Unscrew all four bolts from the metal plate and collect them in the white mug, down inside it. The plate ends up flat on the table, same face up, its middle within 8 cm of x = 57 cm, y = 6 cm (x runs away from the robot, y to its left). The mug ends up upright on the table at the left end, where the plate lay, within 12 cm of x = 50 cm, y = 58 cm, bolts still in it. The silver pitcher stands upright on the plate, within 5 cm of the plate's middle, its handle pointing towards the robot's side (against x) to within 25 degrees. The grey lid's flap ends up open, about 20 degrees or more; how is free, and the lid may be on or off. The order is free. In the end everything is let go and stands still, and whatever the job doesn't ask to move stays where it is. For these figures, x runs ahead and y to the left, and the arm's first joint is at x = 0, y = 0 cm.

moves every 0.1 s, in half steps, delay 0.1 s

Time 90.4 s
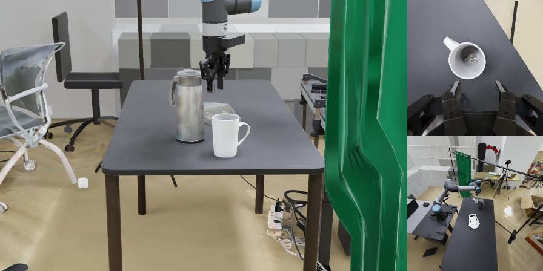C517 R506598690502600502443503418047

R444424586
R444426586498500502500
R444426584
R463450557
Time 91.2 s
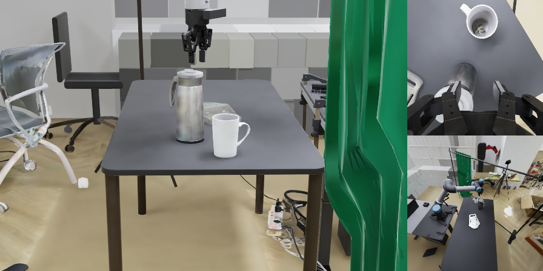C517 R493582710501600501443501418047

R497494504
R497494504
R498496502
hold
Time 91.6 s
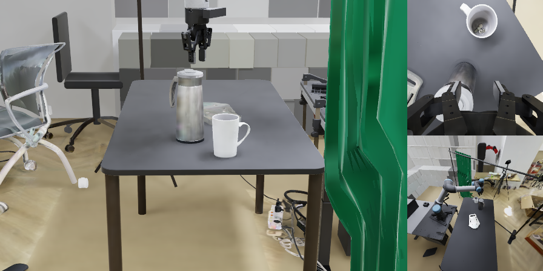C517 R493581710501600501443501418047

hold
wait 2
R459500556
R391500663
R367502712
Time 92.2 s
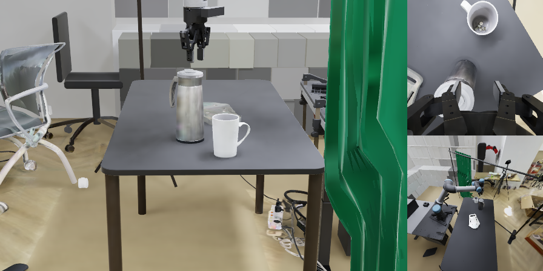C517 R489580716501600500443501418047

R415506643
R475508545
R500508498
R500508498
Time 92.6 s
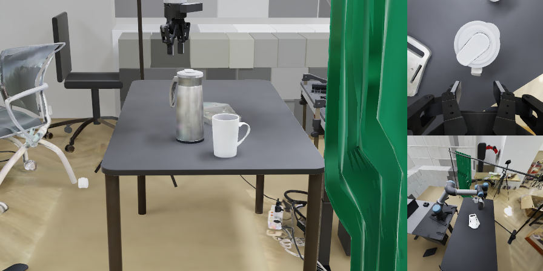C517 R475580738500600500443500418047

R500508498
R500506498
hold
hold
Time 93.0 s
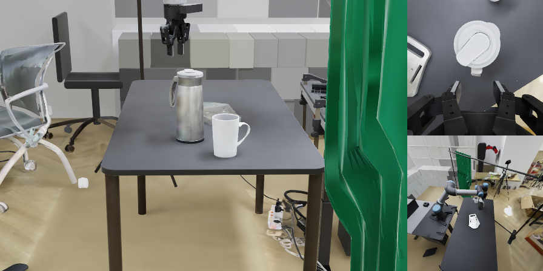C517 R475580738501600500443501418047

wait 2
R498546500
R498630500500502502500
R502666502
R504610503
R504534501
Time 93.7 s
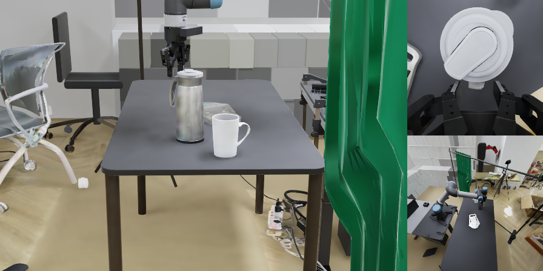C517 R475599738500600500442500418047

R502500500
hold
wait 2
R500498502500502500460
R500498502500502500460
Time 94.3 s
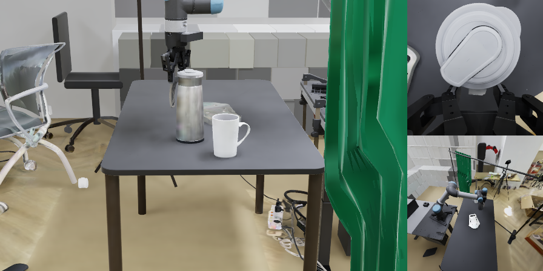C517 R475603738500600500442500418046

R500498500500500500460
R498498500500500500470
R500498502500500500479
R498498502498500500479
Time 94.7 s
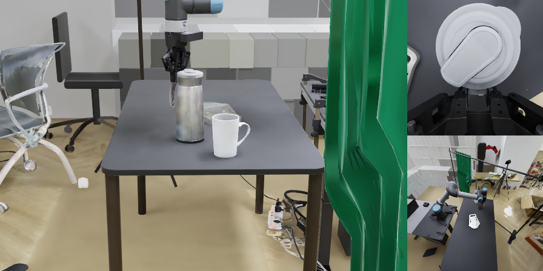C517 R475603738500600500442500419021

R500500500498500500479
hold
hold
hold
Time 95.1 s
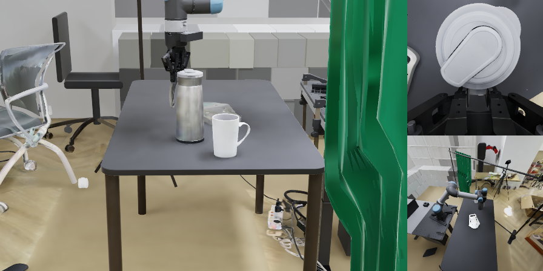C517 R475603738500600500442500419021

hold
R498484500
R498470500
R516452525500516500490
R533444550500532500490
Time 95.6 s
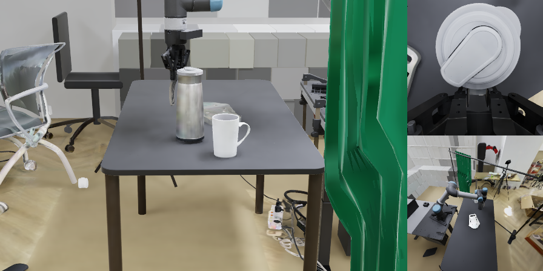C517 R476600739501600500441500419021

R546436570500546500490
R543436572500546502490
R529458547500530502490
R513480520500514500490
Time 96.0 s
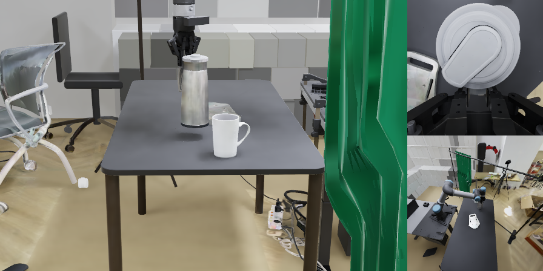C517 R483590750500600500423500436021

hold
hold
hold
hold
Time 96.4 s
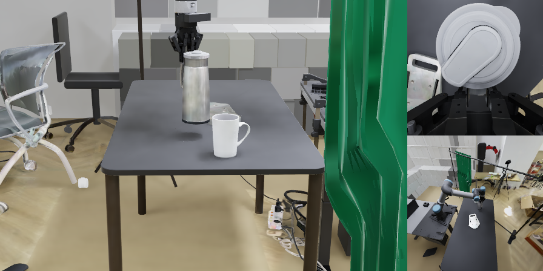C517 R484589751500600500421500439021

R500500502
R501500508500506500490
R505500519500516500490
R508498530500526500490
R512496540500534500490
R513494549500540500490
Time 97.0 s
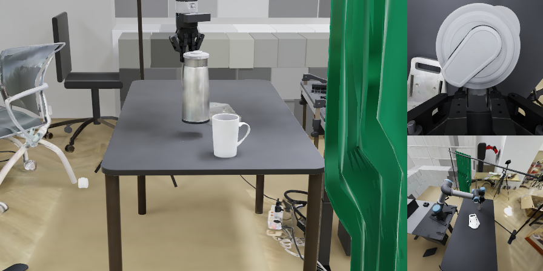C517 R484589753501600500416501445021

R517494557500548502490
R521494562500554502490
R526496567500560502490
R530496569500564500490
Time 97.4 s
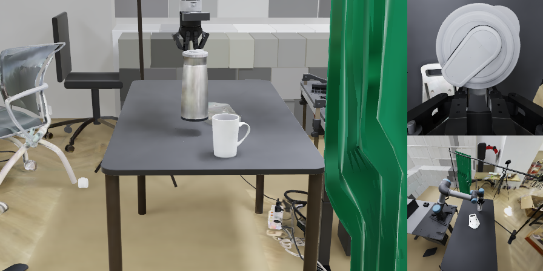C517 R488589764500600500403500476021

R533496574500568500490
R535496574500570500490
R539498575500572500490
R543500574500574500490
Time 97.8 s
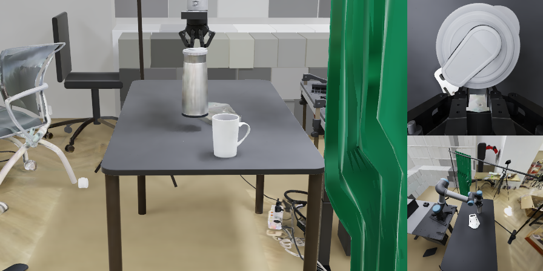C517 R494589777501600500402501518021

R545502572502574502490
R548502570502574502490
R548504566500574502490
R551504565500572500490
